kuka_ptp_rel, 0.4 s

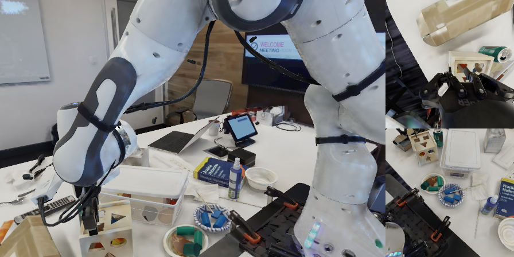R joints 62 41 -20 -113 22 151 142, 454 393 159, 2 -2 -100, 90 -43 3, 44. Camera -105 556 632, 69 -65 -33, -68 -74 3

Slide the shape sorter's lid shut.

PTP_REL {A1 -0.23, A2 -0.11, A3 0.15, A4 -0.05, A5 0.49, A6 -0.11, A7 -0.76}
GRIP(43.7)
